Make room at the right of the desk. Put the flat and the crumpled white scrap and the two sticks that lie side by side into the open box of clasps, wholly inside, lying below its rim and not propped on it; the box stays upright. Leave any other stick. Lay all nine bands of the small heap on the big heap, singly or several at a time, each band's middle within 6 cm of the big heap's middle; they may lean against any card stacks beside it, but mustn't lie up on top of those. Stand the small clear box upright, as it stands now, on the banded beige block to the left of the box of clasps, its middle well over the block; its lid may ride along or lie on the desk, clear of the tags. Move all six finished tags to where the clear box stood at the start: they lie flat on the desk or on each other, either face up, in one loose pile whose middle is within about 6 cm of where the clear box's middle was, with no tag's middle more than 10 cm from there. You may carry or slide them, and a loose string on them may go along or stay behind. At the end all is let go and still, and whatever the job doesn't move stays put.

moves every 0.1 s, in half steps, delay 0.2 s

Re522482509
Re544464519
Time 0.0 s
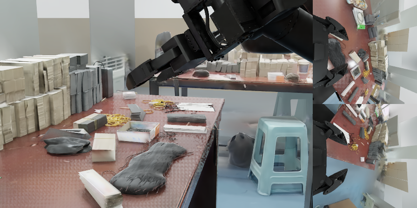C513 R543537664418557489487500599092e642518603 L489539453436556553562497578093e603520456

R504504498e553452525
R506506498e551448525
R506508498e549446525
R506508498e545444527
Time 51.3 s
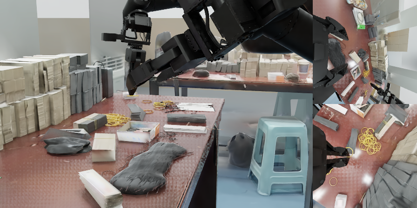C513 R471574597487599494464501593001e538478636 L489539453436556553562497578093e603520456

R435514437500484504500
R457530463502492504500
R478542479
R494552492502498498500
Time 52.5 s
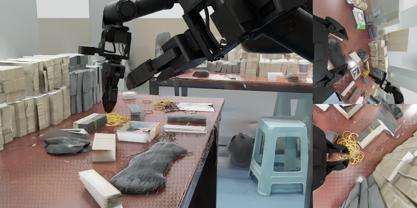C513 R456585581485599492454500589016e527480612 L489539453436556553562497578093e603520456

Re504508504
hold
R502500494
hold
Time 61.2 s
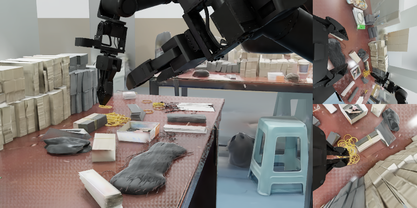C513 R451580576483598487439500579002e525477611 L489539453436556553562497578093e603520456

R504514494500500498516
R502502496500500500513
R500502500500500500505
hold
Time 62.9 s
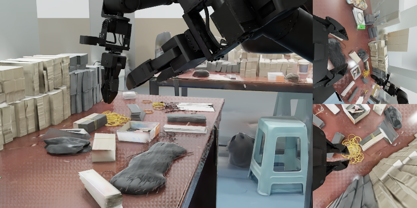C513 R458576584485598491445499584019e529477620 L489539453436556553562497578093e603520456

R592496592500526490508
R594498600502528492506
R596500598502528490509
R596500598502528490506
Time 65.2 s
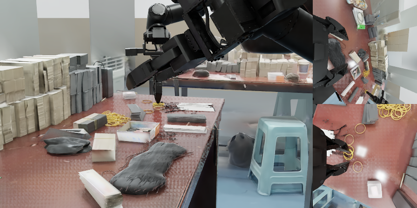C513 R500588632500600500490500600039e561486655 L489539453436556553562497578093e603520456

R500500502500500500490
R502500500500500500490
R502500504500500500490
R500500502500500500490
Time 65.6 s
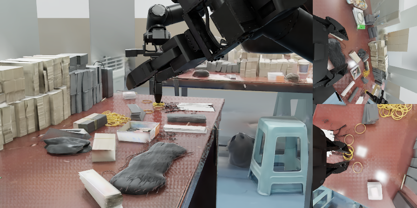C513 R500589632500600500490500600029e561486654 L489539453436556553562497578093e603520456

R500500502500500500490
R500500502500500500490
R500500500500500500491
R500500500500500500492
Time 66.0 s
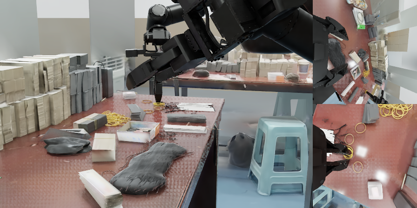C513 R500589633500600500490500600015e561486655 L489539453436556553562497578093e603520456

R500500500500500500494
R500500500500500500495
R500500500500500500495
R500500500500500500495
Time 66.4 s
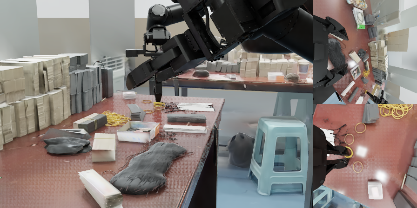C513 R500589633500600500490500600008e561486655 L489539453436556553562497578093e603520456

R500500500500500500495
R500496500500500500505
R500492500
R500482500
R498476500e498480508
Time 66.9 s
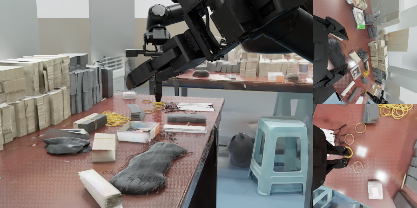C513 R501588633500600500490500600007e561485655 L489539453436556553562497578093e603520456

R492464494e496476508
R492456492
R494472492
R496490498
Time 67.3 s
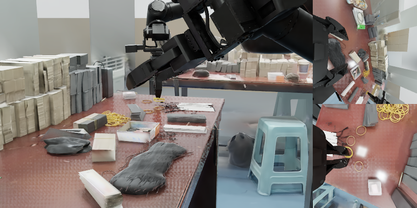C513 R500583632500600500491500600007e560483656 L489539453436556553562497578093e603520456

hold
hold
R470486481500494502500
R439474459498486504500
R410468424498480508500
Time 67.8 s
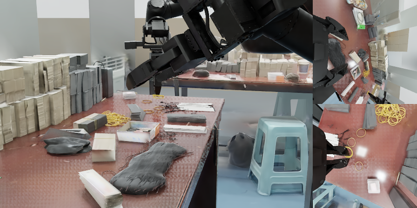C513 R499580631501600500489500599007e557481654 L489539453436556553562497578093e603520456

R404468410498478508500
R413478388496472508500
R423488382498470508500
R437496373498470508500
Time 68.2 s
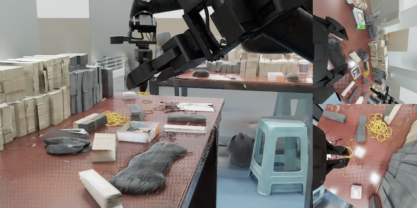C513 R483575616496600498475501597007e546480645 L489539453436556553562497578093e603520456

R439498371498472508500
R441502375498474506500e444482409
R443504377498474508500e448478403
R456516415500480506500
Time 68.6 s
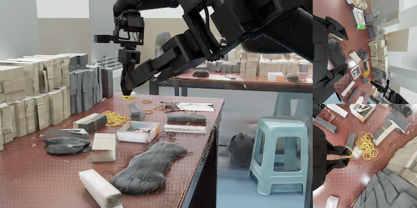C513 R470574590491599495456501590007e533479629 L489539453436556553562497578093e603520456

R471530447500488502500
R483544478
R492550488502498502500
R502536498502498500514
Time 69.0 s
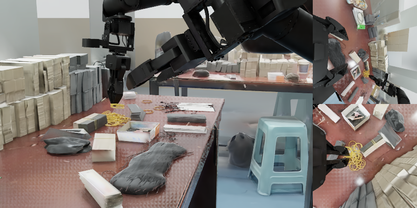C513 R461578573489599492445501584007e526477614 L489539453436556553562497578093e603520456

R506516500500500498512
R500502500500500500509
hold
hold
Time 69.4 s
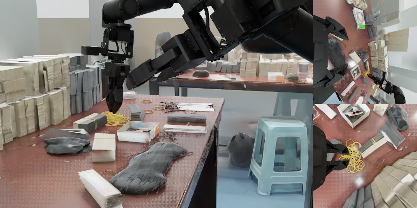C513 R461583573489599492445500583017e526479610 L489539453436556553562497578093e603520456

hold
hold
hold
hold
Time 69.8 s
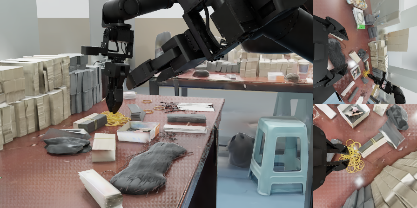C513 R461583573488599492445500583018e526479610 L489539453436556553562497578093e603520456

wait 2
R502466508
R502430518
R500436568498510504510
R505464614496518506510
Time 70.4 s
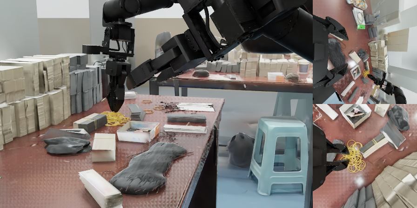C513 R462580574489599493445500583018e527479614 L489539453436556553562497578093e603520456

R517492648498522504516
R519498638496520504512
R521500632496520506517
R519500640498520506512
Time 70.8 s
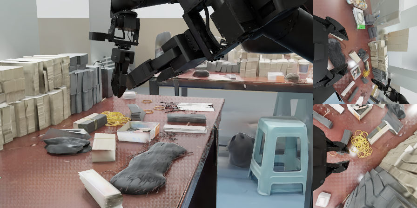C513 R464574600484598493456499590033e535475634 L489539453436556553562497578093e603520456

R519500638498520504516
R519498638498520504511e559504557
R519500642498520504516e559506551
R519500636496520504512
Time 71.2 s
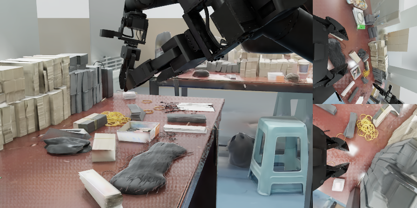C513 R467573625480598494467499595049e546475647 L489539453436556553562497578093e603520456

R517504628498520506516
R517510624500520504511
R516530588498512502509
R511544558500508500500
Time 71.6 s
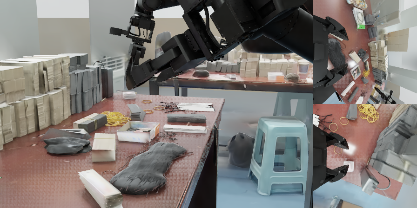C513 R471574654475597496482500598068e556475655 L489539453436556553562497578093e603520456

R511534524
R506514506
hold
hold
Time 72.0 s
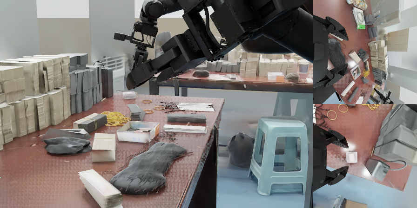C513 R472579662475597497485499599072e557476656 L489539453436556553562497578093e603520456

hold
R490518500
R480536500498498500500
R488540500
R496534504
R500528504
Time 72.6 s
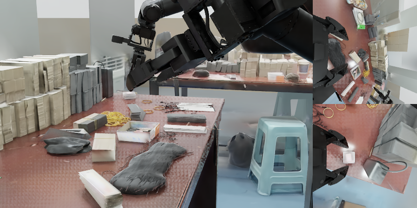C513 R469583661474596496484500599072e554478653 L489539453436556553562497578093e603520456

R502526502
R504516502500500500473
R504506502502500500473
R502502502502500500478
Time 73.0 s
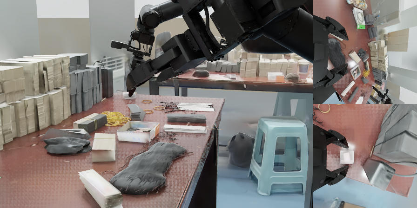C513 R469588662474597496484500599070e552481651 L489539453436556553562497578093e603520456

R502500498500500498490
R502500498498500498490
R500500498498500500490
R500490502
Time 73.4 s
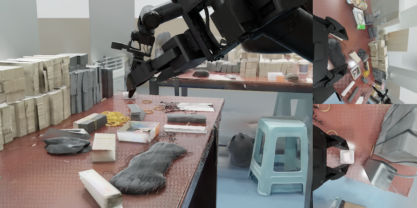C513 R469589662475597496484500599056e552481651 L489539453436556553562497578093e603520456

R502478502
R498460494
R494444486
R492460488
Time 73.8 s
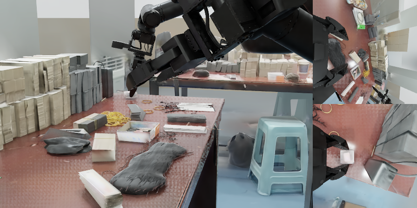C513 R470587662475597496485500599056e553480652 L489539453436556553562497578093e603520456

R490482496
R496496498
R496496500
R496496500
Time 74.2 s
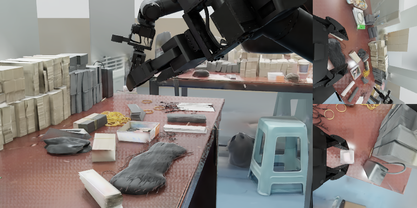C513 R470581660475597496484500599056e554477654 L489539453436556553562497578093e603520456

R496496498
R496496500
hold
hold
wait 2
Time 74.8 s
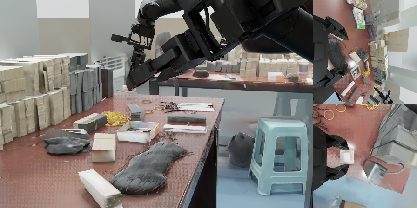C513 R469581660474597496484500599056e555477654 L489539453436556553562497578093e603520456

R509490468500502500490
R517478438502504500490
R526470395498504500490
R531468377498504500490
R537476365496504500490
R539486365496506500490e520548494
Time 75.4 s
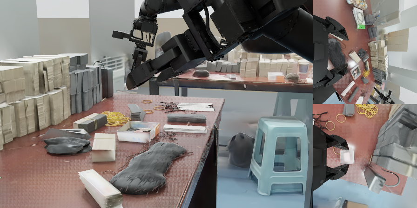C513 R473575644474597499489499599056e559479656 L489539453436556553562497578093e603520456

R541498367498508498490e516558486
R541504359496506498490
R541504357496504498490
R543504363498506498490
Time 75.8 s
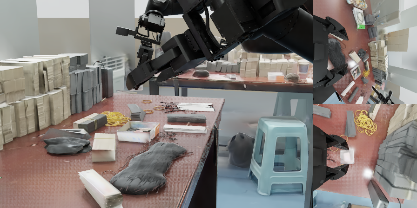C513 R479572621474597500495499600056e561486655 L489539453436556553562497578093e603520456

R543506361498506498490
R549510359498504498490e493562452
R549508359498504498490e489562446
R547504357496506498490
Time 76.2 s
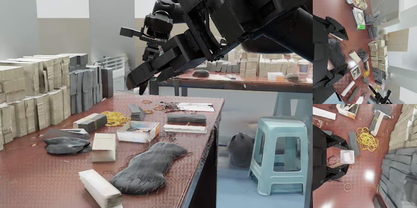C513 R485572595473596502501499600056e560495649 L489539453436556553562497578093e603520456

R545506363498506498490
R547510365498504498490
R538532399
R527552435498500498490e487516464
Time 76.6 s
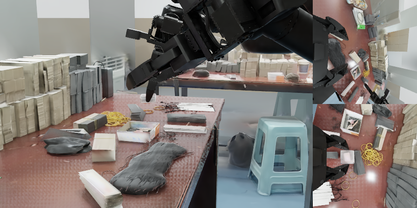C513 R492573569473596503507499600056e557505637 L489539453436556553562497578093e603520456

R515566478e492504486
R508562496
R504552504
R506542502
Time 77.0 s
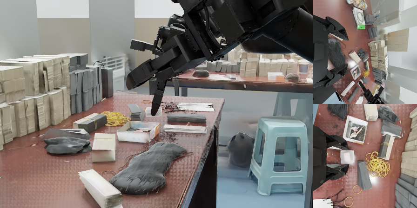C513 R496582557474596501507501600056e555510629 L489539453436556553562497578093e603520456

R508526498502500498514
R508512500502500498514
R506504498500500498512
R506504500500500498505
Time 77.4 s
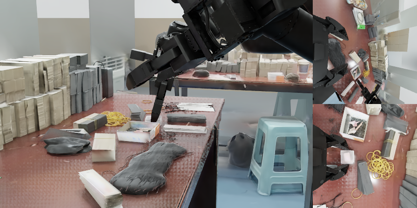C513 R496588557474597502508500600061e555511628 L489539453436556553562497578093e603520456

R506504500
R506502500
R506502500
R504502500
hold
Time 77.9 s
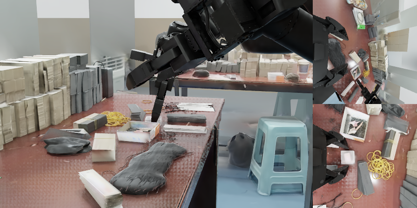C513 R496588557474597502508500600069e555511628 L489539453436556553562497578093e603520456

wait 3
R500464500 L503508524496506498500
R502426502 L503516548492512498500
R515416534496500504500 L506528592488524494500
R536430571494502502500 L509538620484532492500e513468452
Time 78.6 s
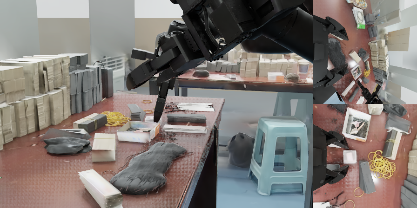C513 R498583558476597503507499600069e557509632 L489540456438558553565499576093e604519454

R560466605494502498508e569452608 L513540638482538492493e498464434
R568484606492500498508e587442608 L519546640482538490493
R575496618494500498510 L517544642482538490491
R575496614494502498507 L515542644482538490494
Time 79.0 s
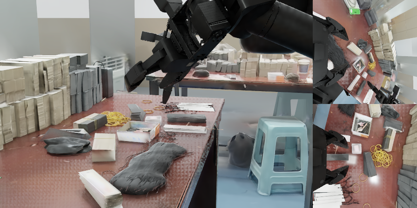C513 R507574572476597498508504600072e565503645 L490547477451566556578504563090e603515447

R575498616494502498508 L513540644482538492493
R573498614494500498506 L515540644482540492495
R573498618496502498508 L515540644482540490494
R573500618496502498506 L513540640482538492500
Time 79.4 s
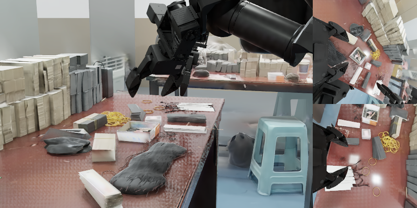C513 R525574597479597492508510599083e589485663 L493557507472578556592506539080e580515438

R562514599498500498506 L511544638480538492494
R548528581498502498500 L513548634480538492500
R535542551 L509558628482536494494
R525550541 L509566622482534494500
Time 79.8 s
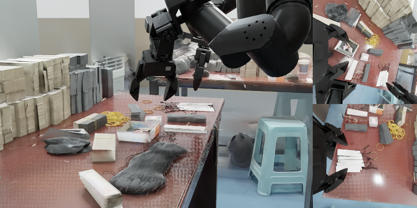C513 R536576615479597489508513599090e603469669 L495565530488585551598504518075e552518441

R512532516 L508558592486526494500
R504512506 L504540566490518498500
L501522530494508498500
L502506514
